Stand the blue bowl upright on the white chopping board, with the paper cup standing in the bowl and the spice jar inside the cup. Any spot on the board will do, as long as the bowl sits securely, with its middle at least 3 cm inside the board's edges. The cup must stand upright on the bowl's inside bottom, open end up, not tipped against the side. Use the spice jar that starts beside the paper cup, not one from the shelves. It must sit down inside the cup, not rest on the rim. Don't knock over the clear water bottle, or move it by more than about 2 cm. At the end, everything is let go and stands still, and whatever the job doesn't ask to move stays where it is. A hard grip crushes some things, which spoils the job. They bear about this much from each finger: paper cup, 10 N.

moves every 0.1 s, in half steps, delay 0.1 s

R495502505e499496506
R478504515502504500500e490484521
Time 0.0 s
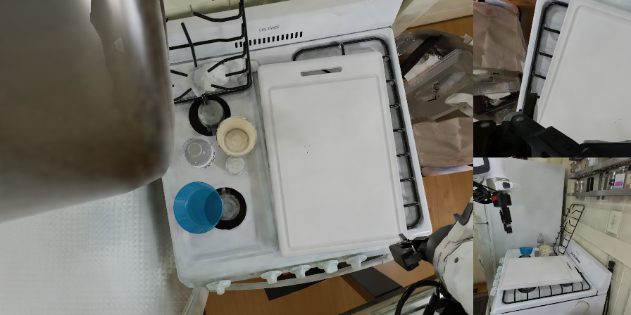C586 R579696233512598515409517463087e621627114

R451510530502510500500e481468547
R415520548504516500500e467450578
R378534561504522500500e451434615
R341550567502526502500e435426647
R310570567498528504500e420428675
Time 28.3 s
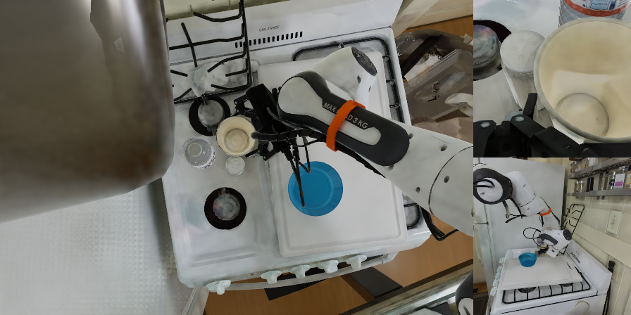C586 R497762277434567466455500589087e592644221

hold
hold
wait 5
R500498500498500500491
R500498500498500500491
R500498500498500500493
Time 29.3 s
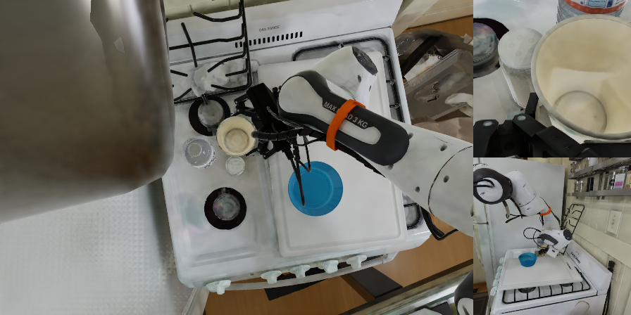C586 R497762278434567467455500589077e592644221

hold
hold
hold
hold
hold
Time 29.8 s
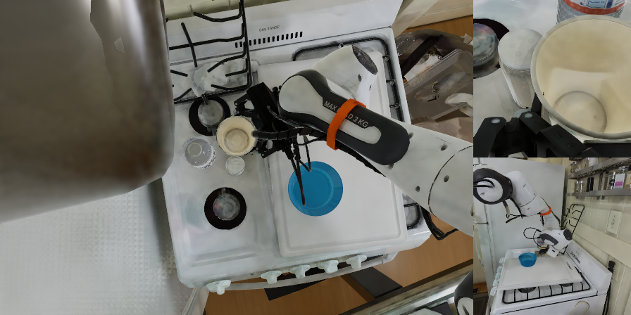C586 R497762278434567466455500589077e592645221

hold
hold
R496488496
R489478493
R489458493
R491440493
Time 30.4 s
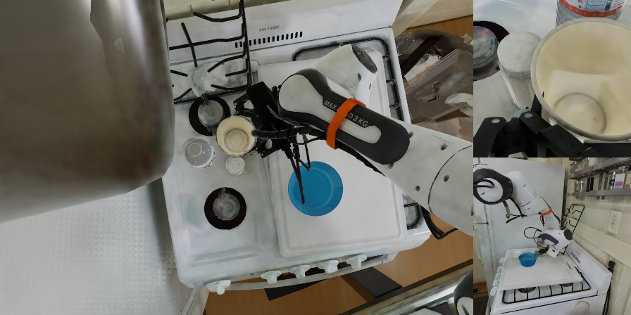C586 R496761278433566466455501589077e592644220

R499406494
R505380495
R517362492
R529358487
R551368472
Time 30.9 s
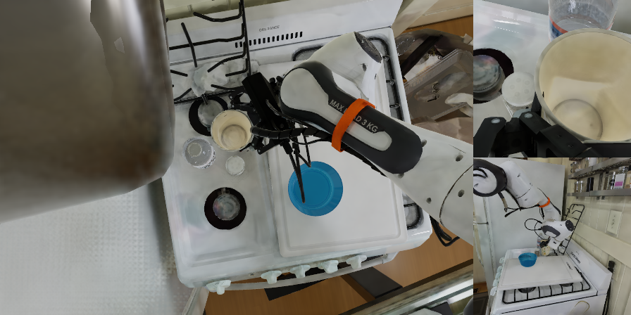C586 R494742279433565465455500589077e593637214

R569384456
R563426454
R547462458
R530488466
R517502472
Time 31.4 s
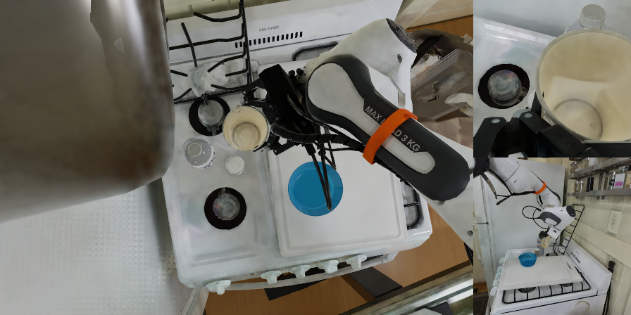C586 R502727276433566466454500589077e596629205

R513504476
R512502480
R511498487
R507496493
R504496500
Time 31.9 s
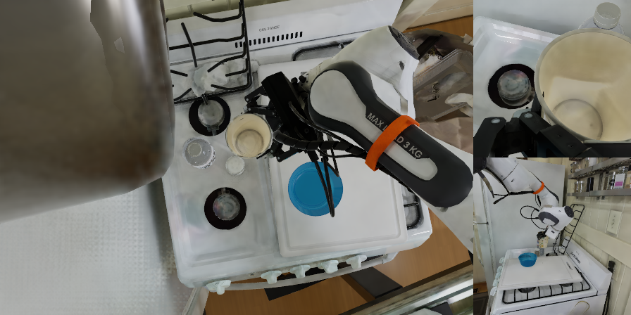C586 R503728273434566465454502589077e597627204

hold
R498502504
R498504504
R498504504
R498504502
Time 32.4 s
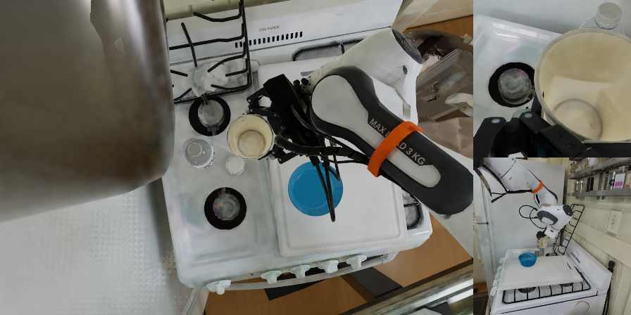C586 R503727273434567466455501589077e597626202

R498502502
R498502502
R498502502
R498502502
R522502485
R547500468502500502500
R571500451
R563494454
R570488445504500498500
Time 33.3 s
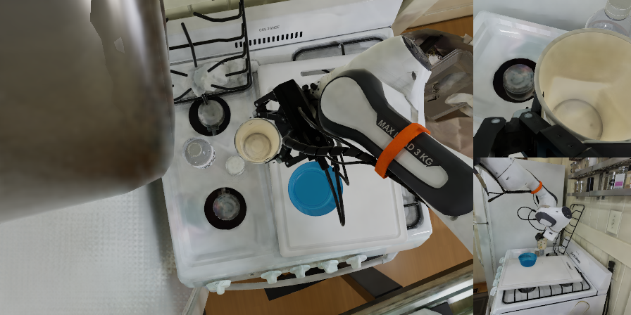C586 R510729270432566467456499590077e599624199

R573484437
R582482426504498500500
R567482438
R571482437
R575482435
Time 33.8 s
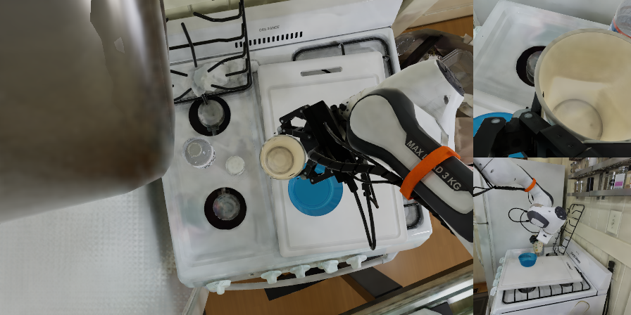C586 R521729262433567469456497590077e601619188

R582484430502498502500
R568484442
R564502444
R554518449
R550528450
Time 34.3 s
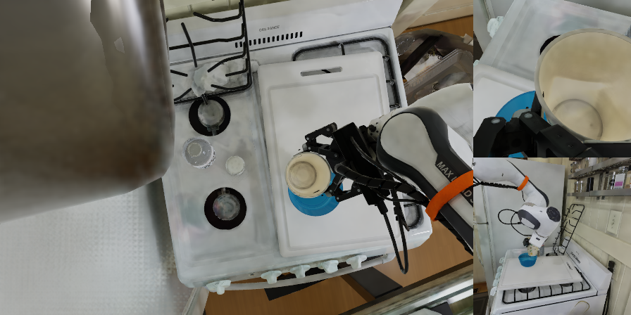C586 R532730254433567470456496590077e602616180

R538522461
R525522475
R514524484
R507524491
R504524498
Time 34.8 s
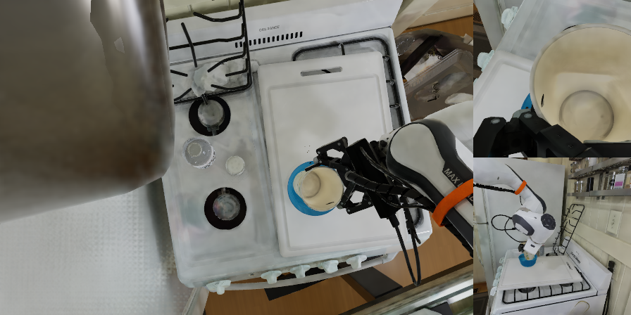C586 R537736249432567469455496589077e602615179

R502524500
R498524502
R498518502
R496518502
R498518500
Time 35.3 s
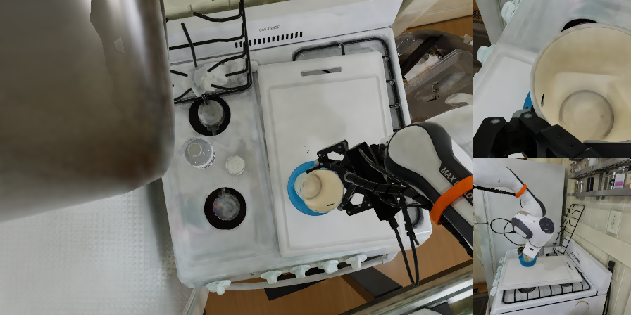C586 R538740248432567469456496590077e602616180

R498518500
R498514500
R496510500
R496506502
R496502502
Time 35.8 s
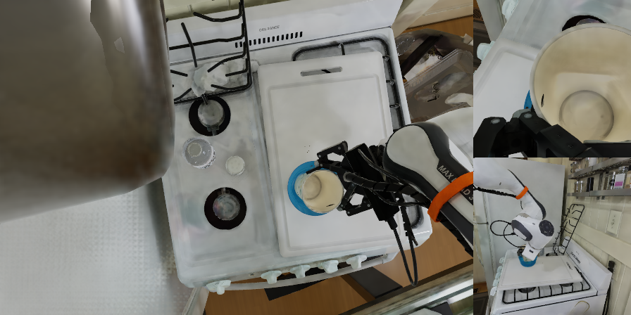C586 R538742248432567469456496590077e602616182

R496502502
R496502502
R494502503
R496502502
R496500504
R496500504
R499498506
R498498504
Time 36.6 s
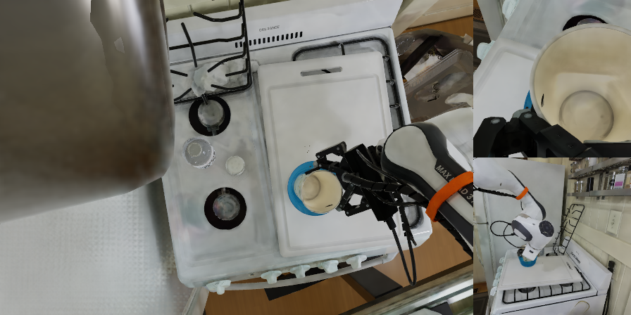C586 R538742248432567469455496589077e602616182

R498498504
hold
hold
hold
hold
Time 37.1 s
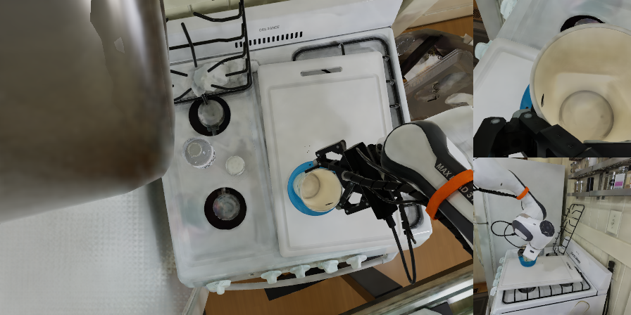C586 R538742248432567469455496589077e602617183

hold
R502500498500498500510
R502500498500498500510
R502500498500498500507
hold
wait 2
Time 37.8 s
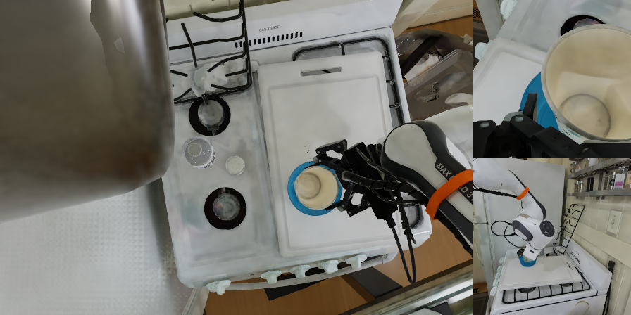C586 R538742248432567469455495589087e602617183

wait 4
R498498502
R497498506
R495498511
R493500513
R508494519
R525490523
R548474529499502494500
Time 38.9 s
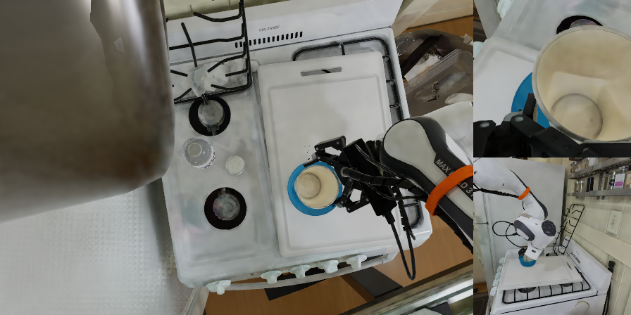C586 R538742251432567469454494589087e603617184

R564460531501504490500
R559438519505510475500
R547418507508516463500
R511412493513518452500
R480412486516520448500
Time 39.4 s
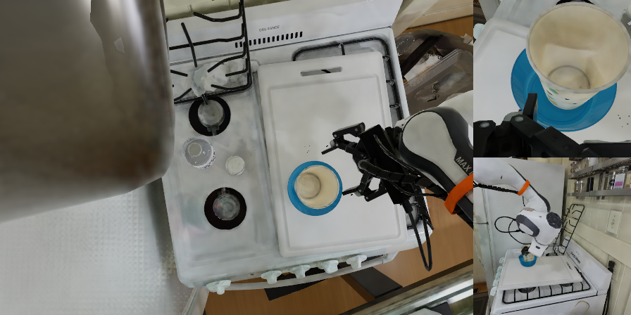C586 R547734257440575473457498590087e603616178

R446436484516520448500
R428460486516520450500
R429482492515518456500
R426492501514518462500
R423494511514518464500
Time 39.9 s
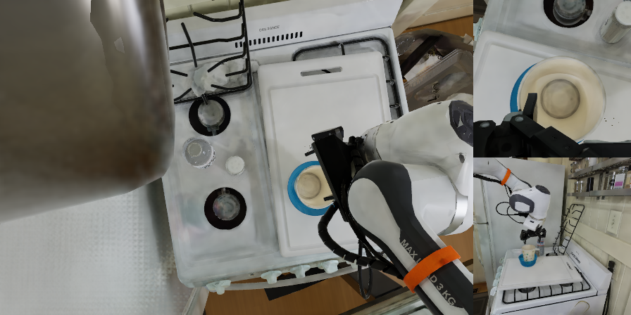C586 R533725254462591484464502593087e598613165

R416494518514518466500
R434496518509514477500
R426504519508512479500
R422512523508514479500
R407516527509514475500
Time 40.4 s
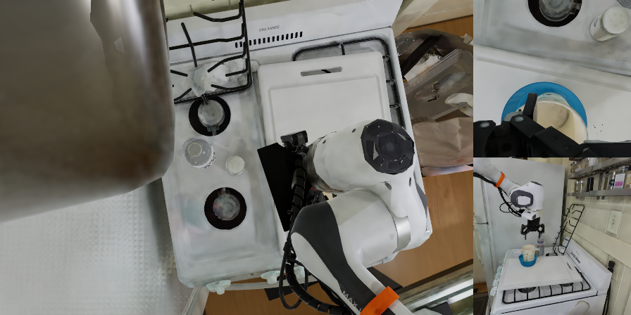C586 R522724256480598492470502596087e595614168

R416514522506512483500
R410524521504510485500
R412536526505510487500
R412542526504510485500
R420538520503510490500
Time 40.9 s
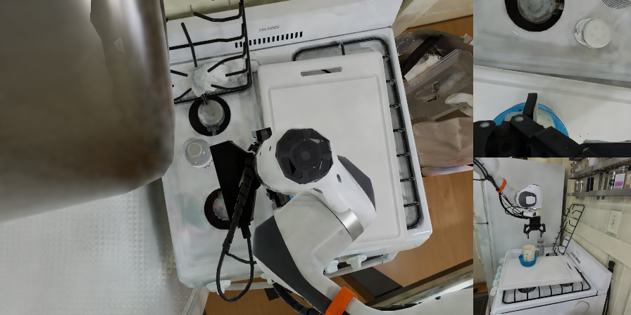C586 R509728259494600498475500597087e592618181

R431540514501508494500
R449538514500506496500
R463534512500506496500
R469530512500506496500
R471522507500506496500
